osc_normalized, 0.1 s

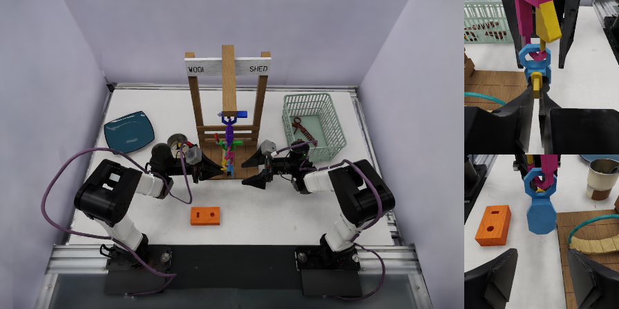R 259 -39 119, -1 100 -8, 100 0 -5, 58. L 258 45 141, 6 -100 0, -100 -6 2, 6. Camera -165 14 956, 51 -1 -86, 0 -100 1

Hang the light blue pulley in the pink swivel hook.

[-0.002, 0.001, -0.001, 0.000, 0.000, 0.000, -0.43, 0.000, 0.000, 0.000, -0.001, 0.001, 0.005, 1.00]
